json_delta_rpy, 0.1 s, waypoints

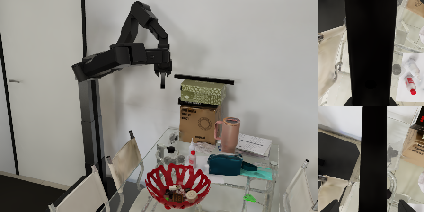R 404 -3 510, -21 54 -81, 94 33 -2, 48. L 369 112 490, 0 0 -100, 95 31 0, 25. Camera 975 -1678 961, -31 89 -34, 94 33 0

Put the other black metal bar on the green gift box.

{"right": {"position": {"x": 7.6, "y": -33.3, "z": 37.3}, "rotation": {"roll": -0.2, "pitch": -1.6, "yaw": -1.6}, "grip": 0.55}, "left": {"position": {"x": 3.8, "y": -0.4, "z": 1.2}, "rotation": {"roll": -0.3, "pitch": -0.5, "yaw": 0.1}, "grip": 0.00}}
